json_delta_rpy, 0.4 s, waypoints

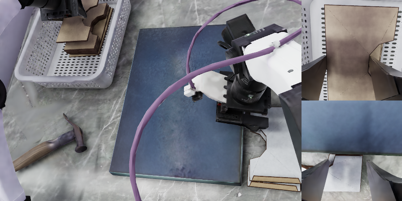R 296 -159 29, -1 30 -95, 100 0 -1, 62. L 581 330 89, 60 -1 -80, 1 -100 2, 67. Camera -19 -189 717, 43 33 -84, 13 -95 -30

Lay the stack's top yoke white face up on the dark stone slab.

{"right": {"position": {"x": 1.5, "y": -1.6, "z": -11.1}, "rotation": {"roll": -0.1, "pitch": 0.2, "yaw": -0.5}}, "left": {"position": {"x": -1.2, "y": -0.9, "z": -27.8}, "rotation": {"roll": -0.1, "pitch": 1.6, "yaw": 0.1}, "grip": 0.31}}
